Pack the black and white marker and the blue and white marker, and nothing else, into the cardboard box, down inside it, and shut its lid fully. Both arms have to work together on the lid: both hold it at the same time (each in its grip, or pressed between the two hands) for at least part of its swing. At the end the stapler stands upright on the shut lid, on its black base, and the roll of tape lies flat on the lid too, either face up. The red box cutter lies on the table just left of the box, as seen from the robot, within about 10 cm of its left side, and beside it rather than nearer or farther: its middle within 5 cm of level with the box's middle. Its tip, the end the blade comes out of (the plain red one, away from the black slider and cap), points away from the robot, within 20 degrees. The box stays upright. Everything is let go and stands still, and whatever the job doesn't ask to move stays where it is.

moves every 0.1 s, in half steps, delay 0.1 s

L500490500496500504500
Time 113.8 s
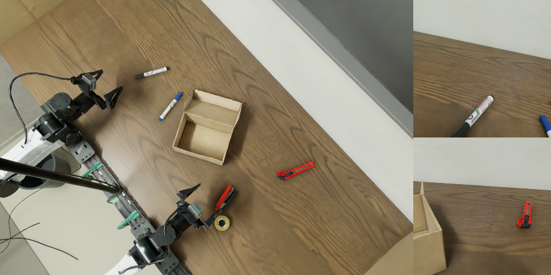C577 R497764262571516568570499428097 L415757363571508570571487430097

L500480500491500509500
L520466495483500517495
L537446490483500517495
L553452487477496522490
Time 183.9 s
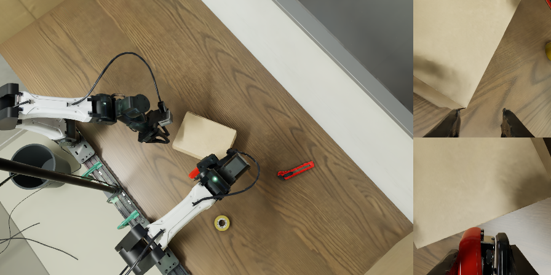C577 R492768292475583550550555433029 L467765309572561467506447416024

R464472568522494523500 L528466472463476518505
R473478548515496517500 L532460468461474519508
R478484531511496511500 L532456466459474519505
R483490519507498508500 L532458466457472519507
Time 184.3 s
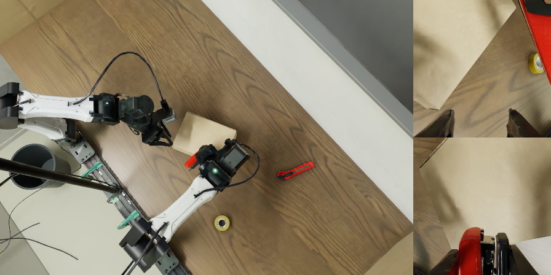C577 R490765299469577555546563438029 L469761306571562465519436426033

R487492515506498506500 L530462468459474519505
R487494515504496504500 L524472472467480516500
R487494513504496504500 L520476475471484514505
R491494511 L520478475475488512505
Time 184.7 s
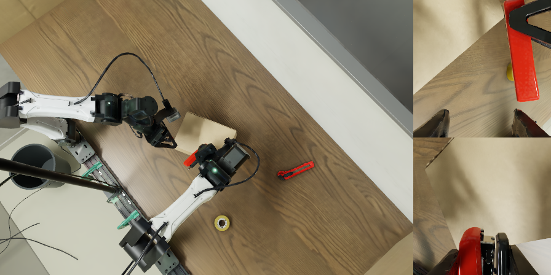C577 R488765300467576556545565439029 L473757304570562464535426442040

R494496506 L520478475477490510500
R498498504 L518478475478490507500
L515482477482494507500
L515482477482494507500
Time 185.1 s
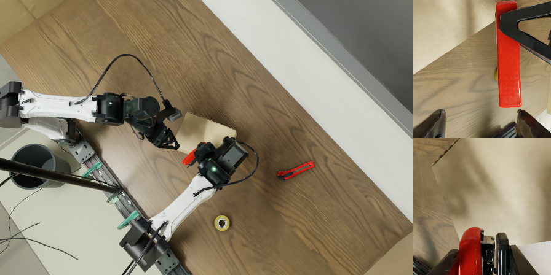C577 R488764301466575557545566440029 L474755303570561463541423451042

L519480477482494507500
L517484479486496505500
L513488483490498503500
L511492485494500502500
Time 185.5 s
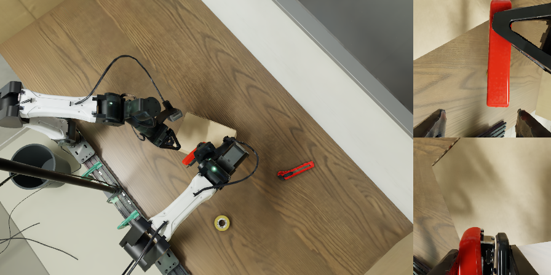C577 R488764301466575557545566440029 L475754302570561462545422457042

L511492485
L511492485
L511492485
L507494490
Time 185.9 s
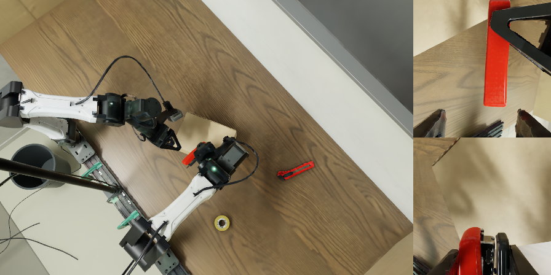C577 R488764301466575557545566440029 L475754301569561462546422459042

L506496494
L502498498
hold
hold
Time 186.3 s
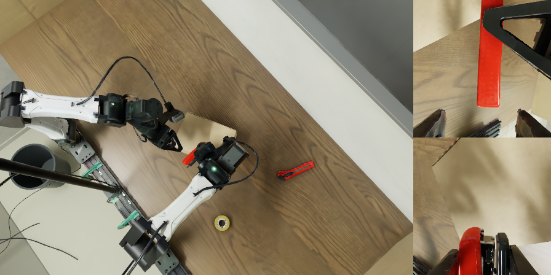C577 R488764301466575557545566440029 L476753300569561461546421459042

hold
L513510491
L527518482
L537526478
L535526484
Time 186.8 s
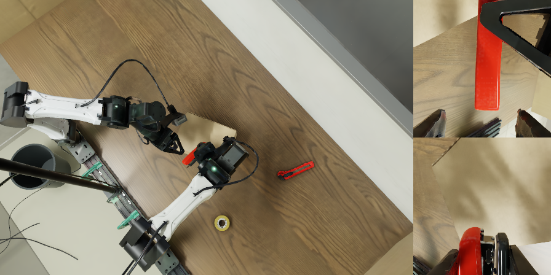C577 R488764301466575557545566440029 L478755297568561459546421459042

L532520492
L528516496502494498500
L522508501502494498500
L518508501
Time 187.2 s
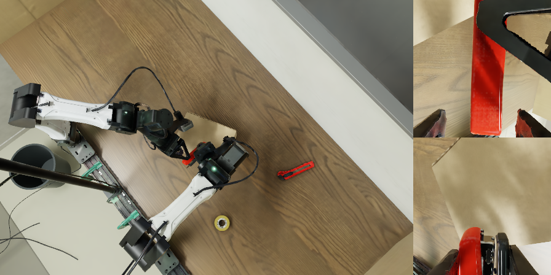C577 R488764301466575557545566440029 L482759294567561458546421459042

L518506501504496496500
L520508501504496496500
L518510501
L518510501
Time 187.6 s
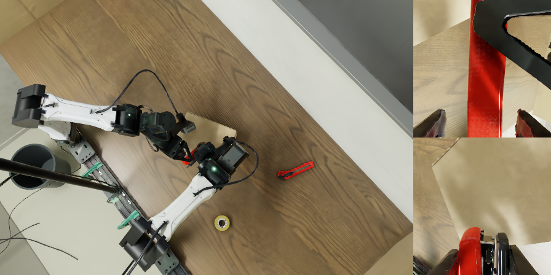C577 R488764301466575557545566440029 L484761293567561458546421459042

L516506503
L512502505
L510498507
L508498507
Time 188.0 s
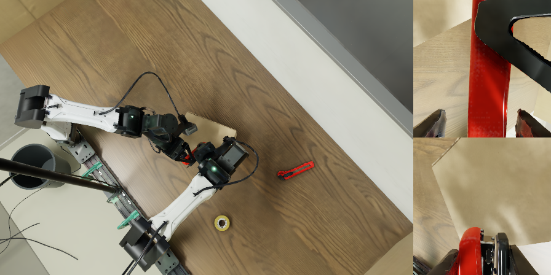C577 R488764301466575557545566440029 L485762292567561458546421459042

L508498507
L508498507
L504500506
L504500504
hold
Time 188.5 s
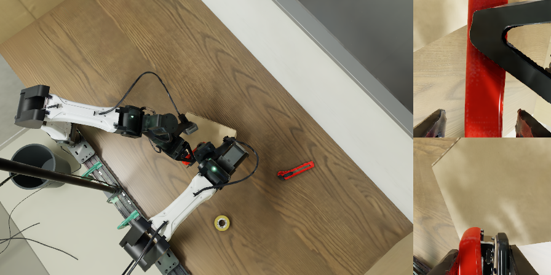C577 R488764301466575557545566440029 L486762293569561460546421459042

hold
L500500500500500500472
L500498500500500500472
L500498500500500500486
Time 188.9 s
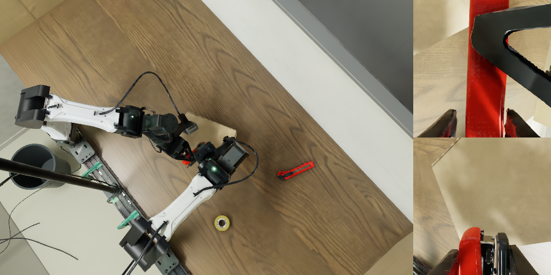C577 R488764301466575557545566440029 L486762293569560460546421459023

L498500500500500500493
L498500500500500500493
L498500500500500500493
R500500500500500500531 L498500500500500500505
R500498500500500500531
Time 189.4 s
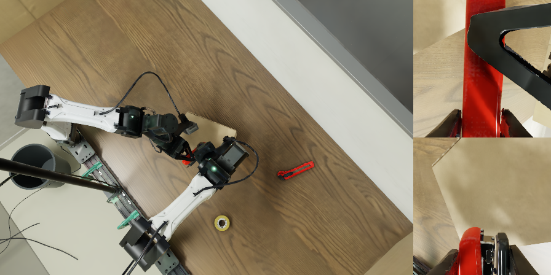C577 R488764301467575557545566440043 L487762294569561461546421459023

R500498500500500500516
hold
R503486488
R509472477
